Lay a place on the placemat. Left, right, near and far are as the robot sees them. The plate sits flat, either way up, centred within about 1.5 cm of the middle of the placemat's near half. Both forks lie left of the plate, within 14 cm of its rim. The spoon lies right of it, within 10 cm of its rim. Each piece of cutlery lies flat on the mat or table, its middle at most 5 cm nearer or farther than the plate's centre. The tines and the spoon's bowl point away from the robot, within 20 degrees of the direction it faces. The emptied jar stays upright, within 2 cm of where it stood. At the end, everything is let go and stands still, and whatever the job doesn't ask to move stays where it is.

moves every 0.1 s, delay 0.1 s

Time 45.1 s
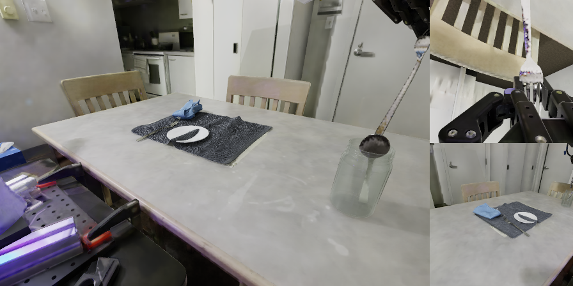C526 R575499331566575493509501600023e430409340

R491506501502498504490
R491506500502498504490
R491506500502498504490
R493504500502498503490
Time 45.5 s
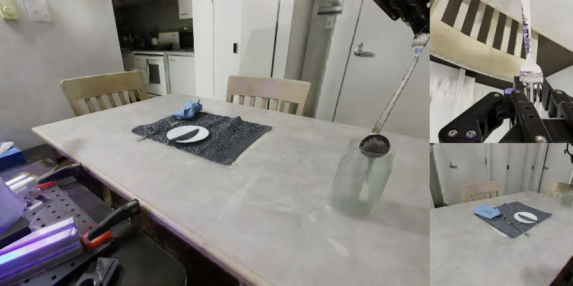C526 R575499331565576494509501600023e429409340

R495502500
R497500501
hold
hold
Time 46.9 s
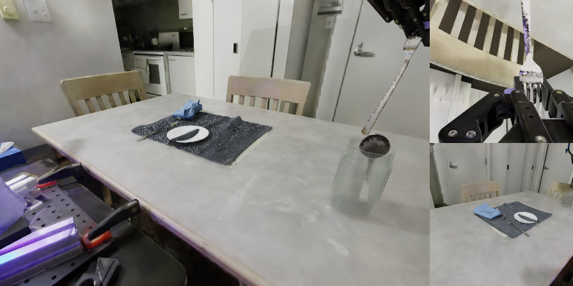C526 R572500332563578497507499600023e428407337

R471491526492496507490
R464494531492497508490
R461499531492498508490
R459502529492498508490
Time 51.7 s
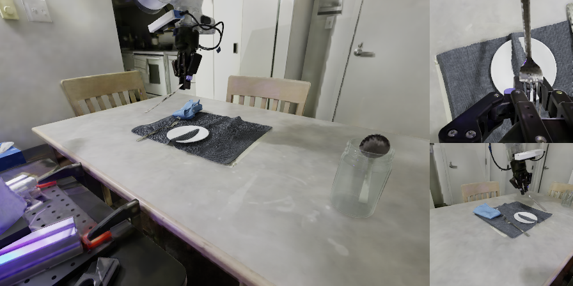C526 R473534419492593463433522571023e399423367

R476518526498497509490
R477520526498497509490
R475522527497497509490
R470526530497496511490
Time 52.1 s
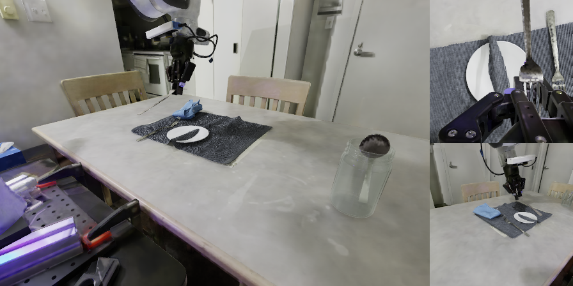C526 R465540426486591461428518567023e401428371

R477521524497497509490
R477525525497497509490
R476527525498497510490
R472530528498497511490
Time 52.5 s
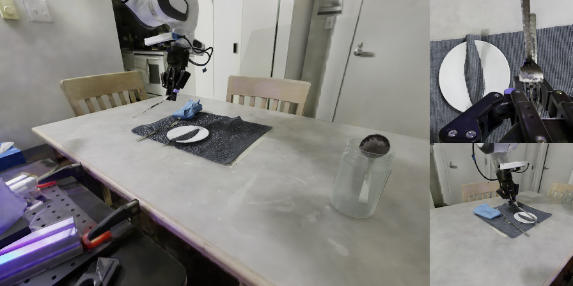C526 R458546432480589458423512563023e404434376

R478525523498498509490
R478528522497497509490
R478530522498497510490
R478532522498497510490
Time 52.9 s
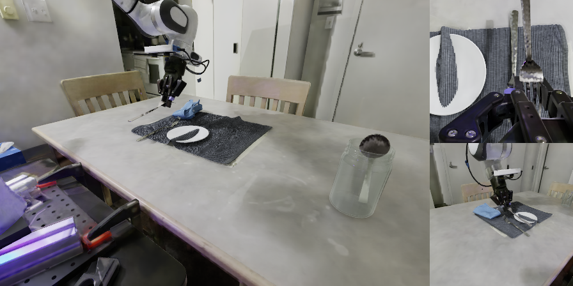C526 R452554438474586457420506560023e407442380

R480530520498497509490
R484528516498498507490
R488525513498500505490
R490521510498500503490
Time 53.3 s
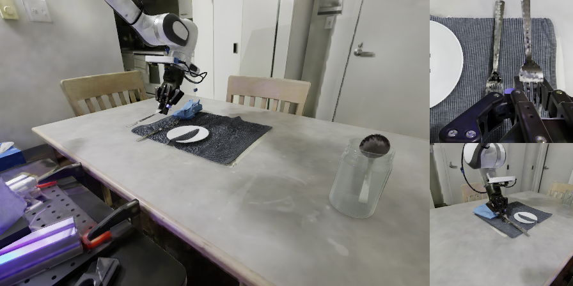C526 R447562442470584455418501557023e410450383

R491518508498501503490
R491515507
R491513507
R491512506
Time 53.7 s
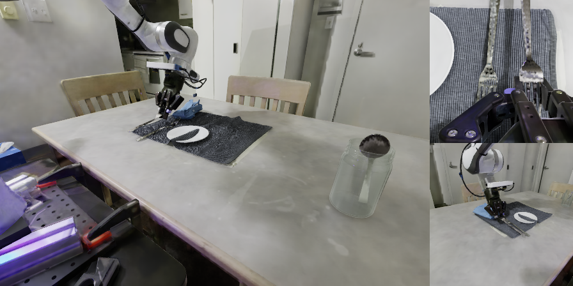C526 R446567444469583454417500556023e411455385

R490512505
R490512505
R491510504
R492507504
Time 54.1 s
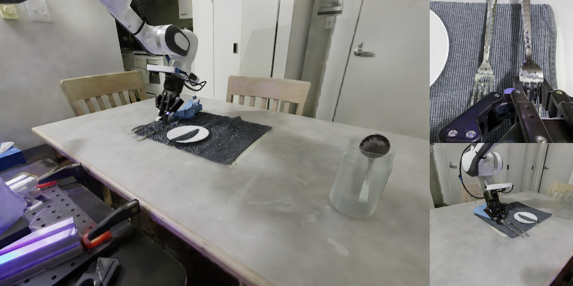C526 R446570444469583454417499555023e412457385

R493505504
R493504504
R493503503
R492504503499503501490
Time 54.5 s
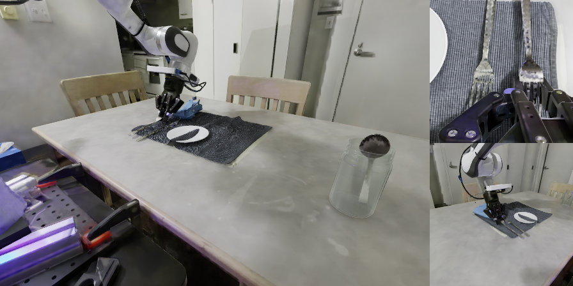C526 R446570445468583454417499555023e412458385

R493504502
R496503501
R498501500
hold
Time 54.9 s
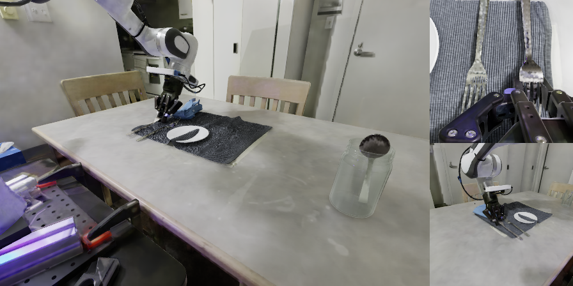C526 R444571445467582454418498557023e412459386

hold
hold
hold
hold
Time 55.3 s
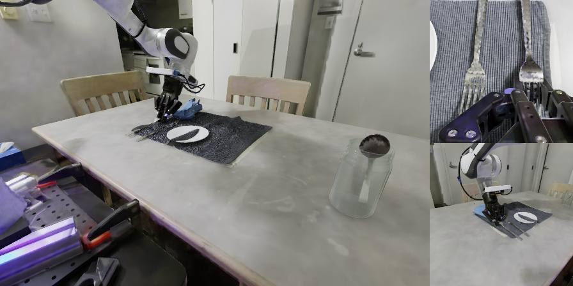C526 R444571445467582454418499558023e412459386

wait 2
R500499499500499500514
R500499499500499500513
R500499499500499500513
R500499499500499500506
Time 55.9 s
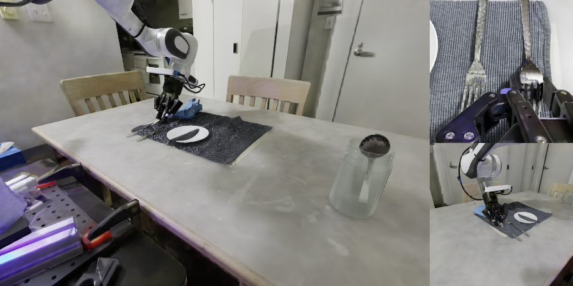C526 R444571445467582454418499558033e412459386

hold
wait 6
R502488502
R504478505
R516468496
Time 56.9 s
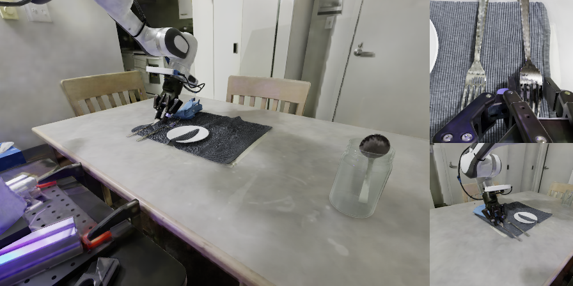C526 R444570445467582454418499557036e412459386

R528462486
R536465475
R537472467499500500500
R535478463
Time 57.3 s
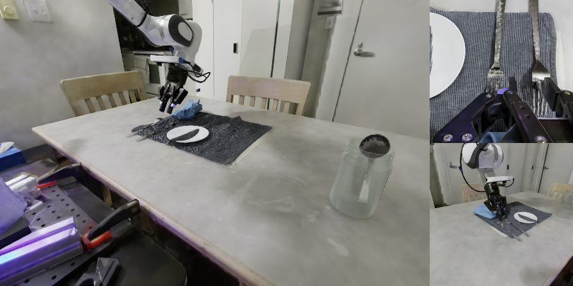C526 R451560443468583454417500556036e413454384

R524486469
R522488469499500500500
R524489468
R528487466
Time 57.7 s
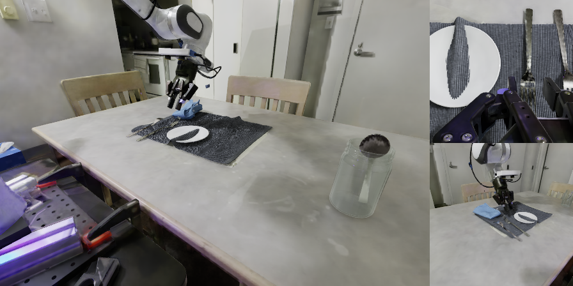C526 R461555435468582453418501557036e416448382

R523490473
R525490472
R527490471501500499500
R532490467
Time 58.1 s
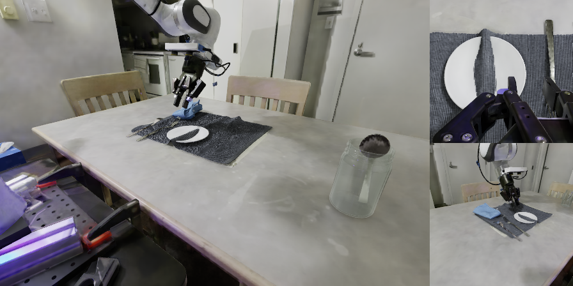C526 R468551427468581451418501557036e417444380

R525493474
R526493474502499498500
R528493472
R532492469501499497500
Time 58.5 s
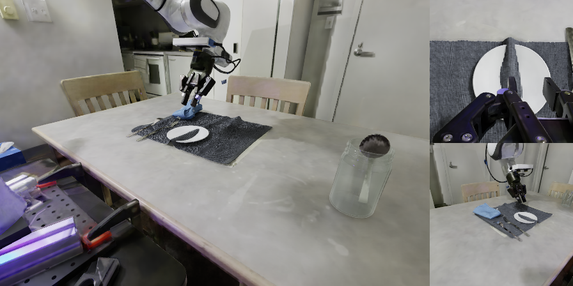C526 R476547419468581451418502557036e420441377

R525494475
R527493474502499498508
R529493472502499498508
R533492469501499498505
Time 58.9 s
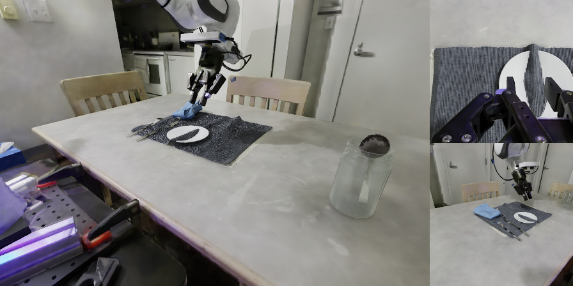C526 R485544411469581450418504557042e422438375

R526494475
R527494474
R529494473
R533493470502498498500
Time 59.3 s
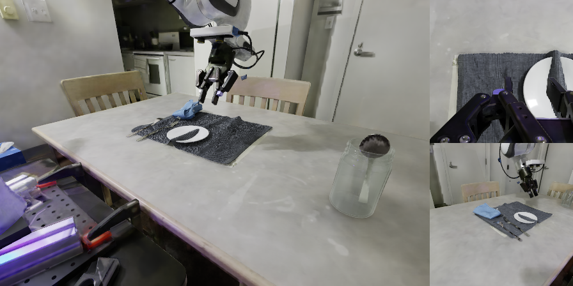C526 R493541402470581450418504557045e425436373

R527495476502498498500
R528495474502498498507
R529494473501498498507
R533493470501498497507
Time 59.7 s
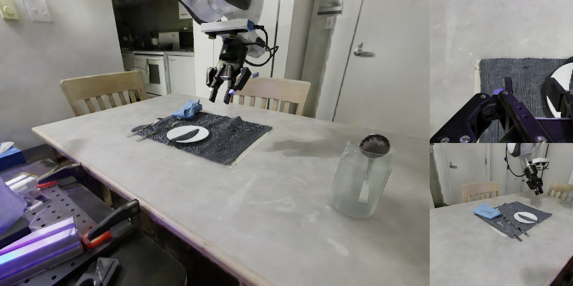C526 R501538394470581450418505556047e428435371

R527496476501499498500
R528496475502499498500
R530495473502499498500
R534494470501498497500
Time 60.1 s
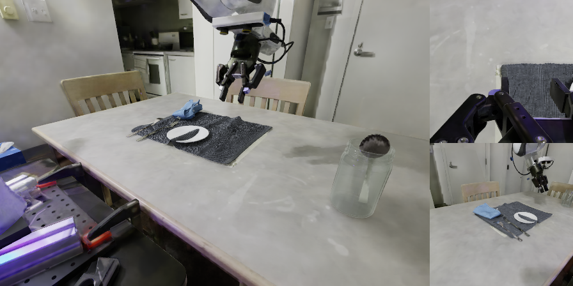C526 R509536386471581449418506556052e431434369

R528495476501498497500
R529495475501498498507
R531495474501498498507
R535494471501498497505
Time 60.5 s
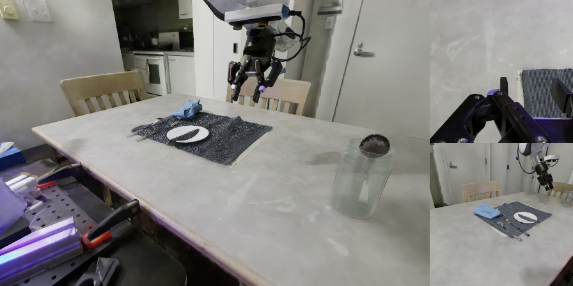C526 R517533378471581449418507556056e434433367

R531495477502498497500
R533494477502498497500
R534494476501498497500
R538493473501498497500
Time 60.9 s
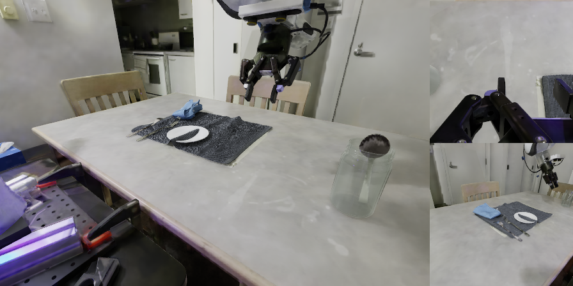C526 R525531368472581449418507556059e438433364

R533495479501498497500
R535495477501498497500
R537495475500497497500
R541495472499497497500
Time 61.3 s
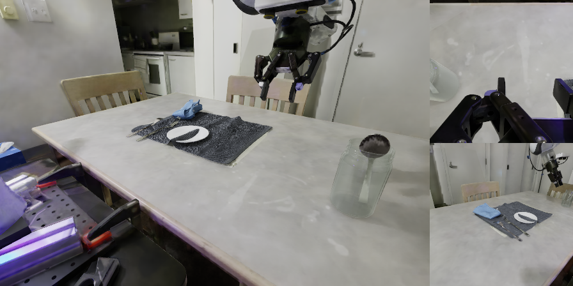C526 R532529361473582449418508557059e442433362

R536497478499497497500
R538499476499497497500
R540500474499497497500
R543500470498497497500
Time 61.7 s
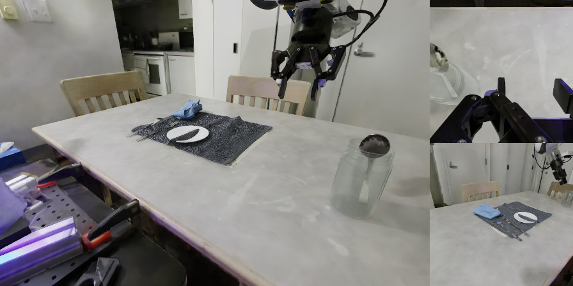C526 R540526352473582449418508556059e447434359

R538502476498497497500
R539502474498497497500
R540503473498497497500
R541503472498497497500
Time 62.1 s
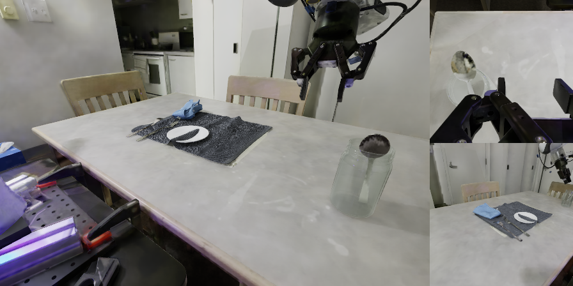C526 R547525344474582449418509556059e451435356

R538503475498497497500
R534506478499497498500
R530508482499497498500
R526510485499497498500
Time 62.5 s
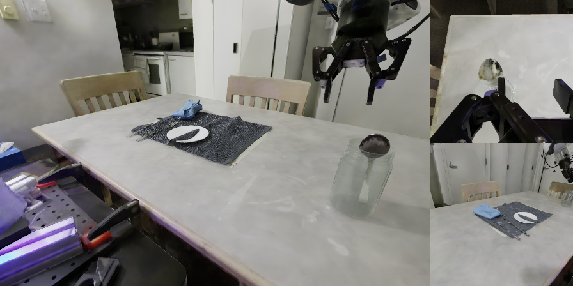C526 R554524336475582449418510556059e455438354

R523510488499497498500
R521510490499497498500
R520509492499497497500
R519509493499497497500
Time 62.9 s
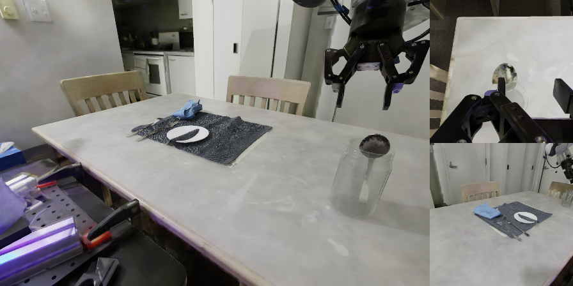C526 R557525331475582448418510556059e458440352

R519509493499497498500
R518508492499497498500
R518508493499497498500
R516508495499497498500
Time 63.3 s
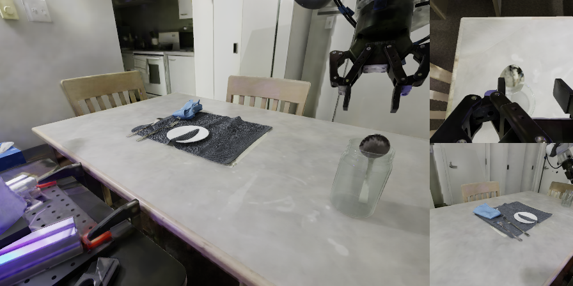C526 R559525329475582448418511556059e459441352

R515507498500497498500
R514507500500497498500
R513507501500497498500
R513507501500497498500
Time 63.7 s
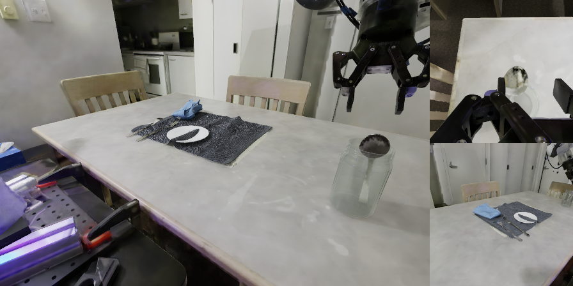C526 R559525328476582448418511556059e460441352

R511507500
R507505499
R504502499
hold
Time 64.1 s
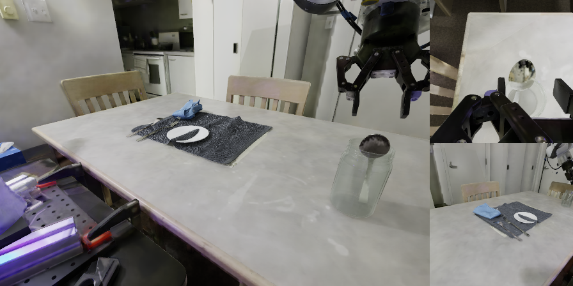C526 R562527328478582447417512554059e461442351

hold
R499499501
hold
R498500500
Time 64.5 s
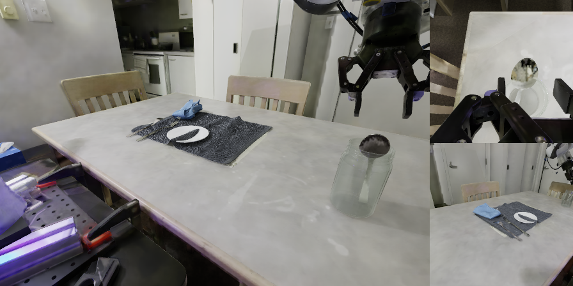C526 R563527328478582447416513553059e461443351

R498500500
R498500500
R498500500
R498500500
R498500500
R495510492500502501500
R491521484501504501500
R489529479501504502500
R489533478501504501500
R491528483501503500500
R493521489502503499500
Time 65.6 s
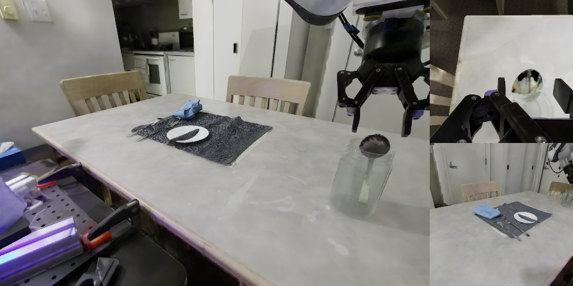C526 R560534322475581447417511555059e462443350

R495513496502502499500
R497507500502502499500
R498504502502502498500
R499503502502502498500
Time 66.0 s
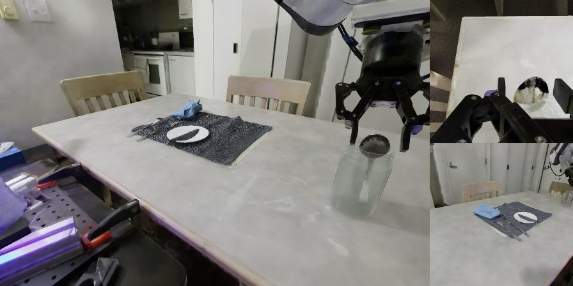C526 R559537320475581447418511556059e462444350

R499503502502502498500
R498503502502502499500
R498503502502502499460
R498502502502502499460
R498501501501502499460
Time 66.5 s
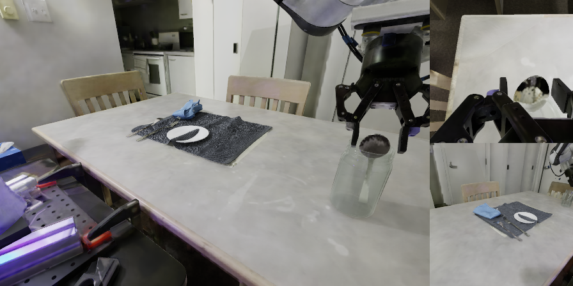C526 R559538320475581448418511556050e462444350

R498499501501501499460
R499498501501501499462
R499498501500500500462
R499498501500500500462
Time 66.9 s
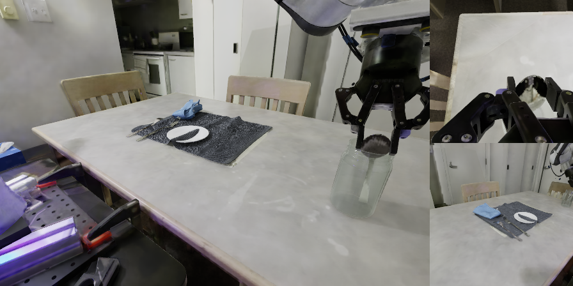C526 R559538320475582449419511557038e462443350

hold
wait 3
R499496501
R499492501498500502490
R498485501497500503490
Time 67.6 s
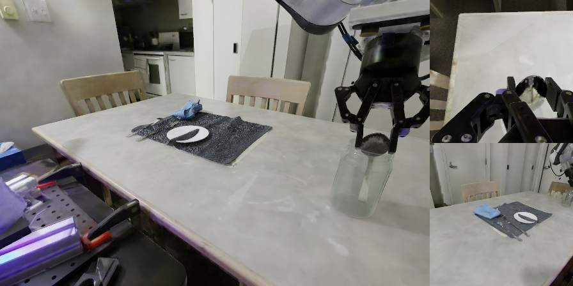C526 R559538321475582449419511557038e462443350

R497479502496500505490
R497470501495500505490
R499463500494499505490
R500456497495499504490
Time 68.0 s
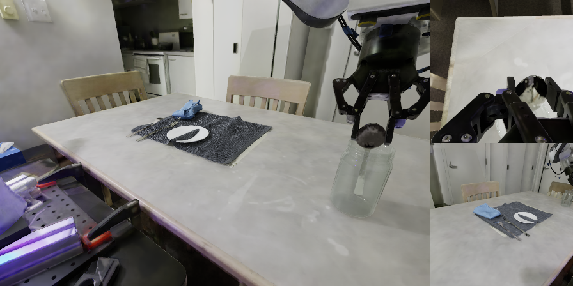C526 R557534323472581449419509558038e461442350

R501452494495499503490
R501448491496499502490
R502445490497499502490
R502444490497498503490
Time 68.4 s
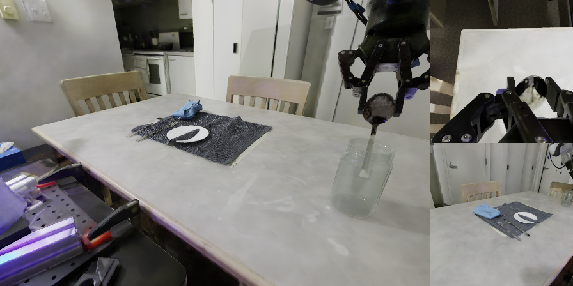C526 R557522322471580448419510559038e460439348

R502444490497498503490
R501447491497497503490
R501450492497498503490
R501464493497498503490
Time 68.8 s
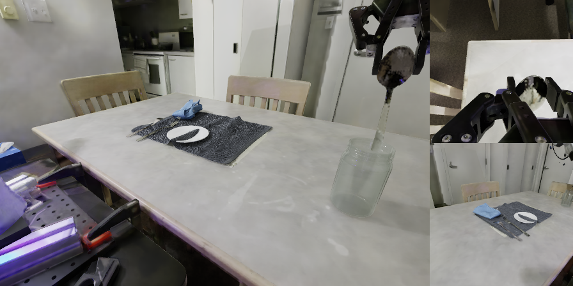C526 R557507321471580448420510559038e458434346

R502477494497498503490
R503488494497498503490
R503494494497497503490
R504495493497497503490
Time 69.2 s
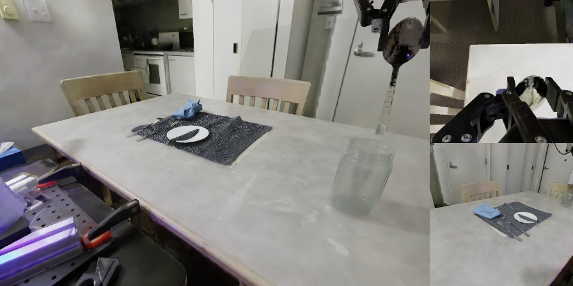C526 R556501321471580448420509559038e458432345

R505496495497498502490
R505497497497499502490
R504499499
R504501500
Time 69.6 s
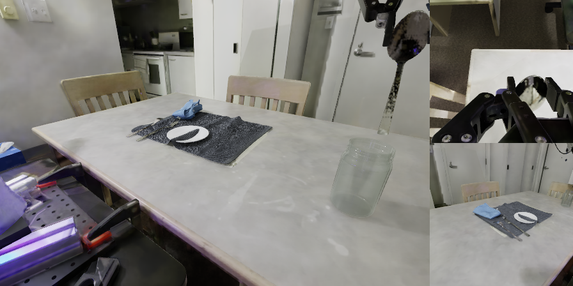C526 R557499319470579446419508557038e459433345

R502501501
hold
hold
hold
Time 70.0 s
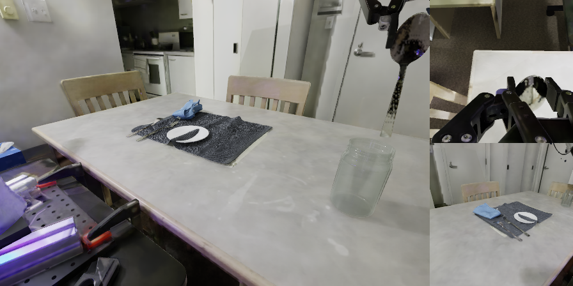C526 R558500319470577444418509557038e460435345

hold
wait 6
R494496508499506495490
R489492516497513490490
R483494526495519486490
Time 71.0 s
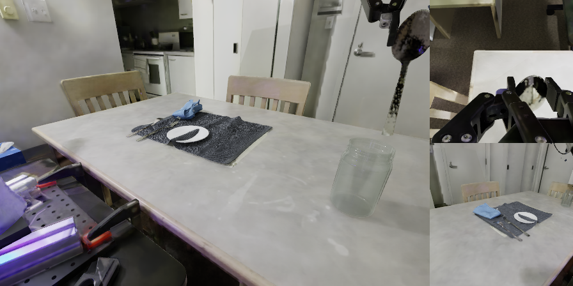C526 R558499320470578445419511558038e460435345

R478496533494522484490
R474502535494524483490
R473507535494525483490
R473511534494525483490
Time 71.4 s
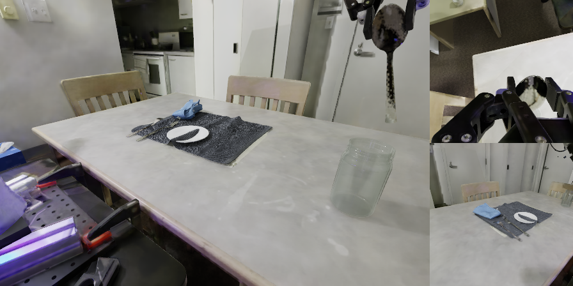C526 R553497328471578445434526571038e456432348

R474513532495525483490
R474515532495526483490
R475516531495526483490
R477517531495526482490
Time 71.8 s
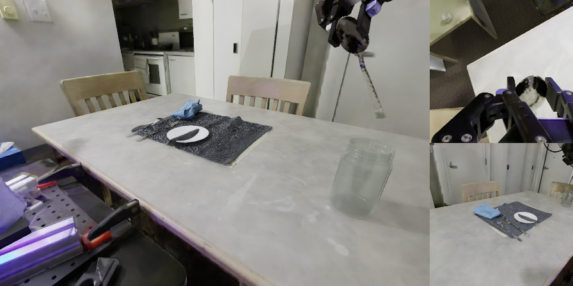C526 R547499338471579445457540581038e451431353

R478518530495526482490
R479519530495525482490
R481520530495525482490
R482522529495525482490
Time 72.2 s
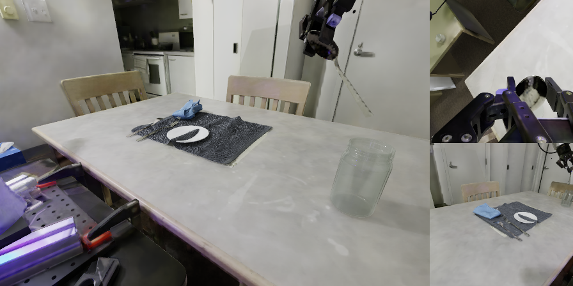C526 R540503348470579447483551585038e446431357

R483523529495526481490
R484524528494526481490
R485525527494526481490
R486526527493525482490
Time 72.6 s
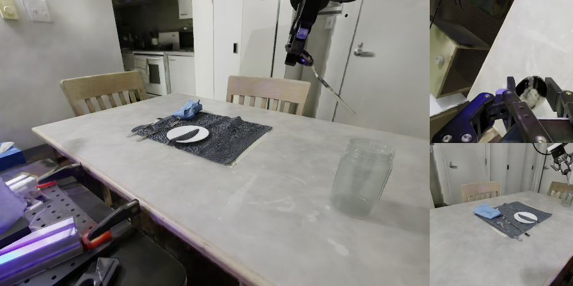C526 R533508357470581449511556582038e442431360

R487527526493525482490
R488528526493525482490
R488528525493526481490
R489528525493526481490
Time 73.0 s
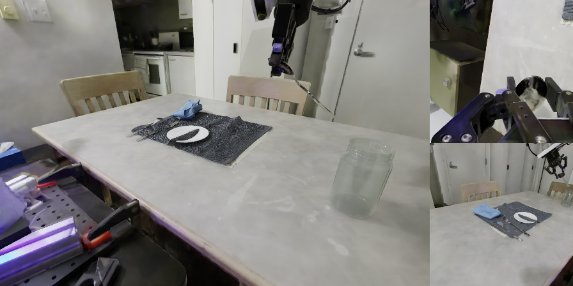C526 R527515366470582450541558571038e438433365

R489528525493526481490
R490529525493526482490
R490529524493526482490
R491530523493526482490
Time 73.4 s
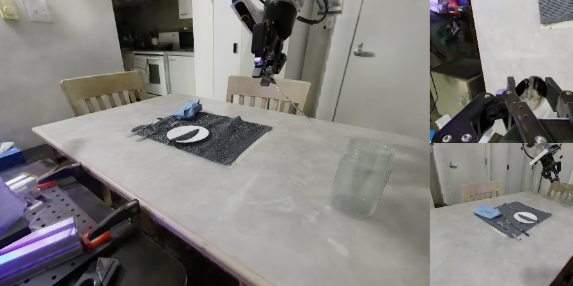C526 R522521374470582451562555556038e435435368

R491530523493526482490
R492530523493526482490
R492531523493526482490
R493531522493526482490
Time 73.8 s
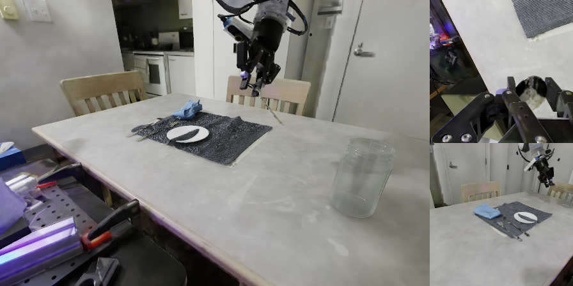C526 R517529381470583453580549535038e432439372

R493532522493526482490
R494532522493526482490
R494532522493526482490
R495532521493526482490
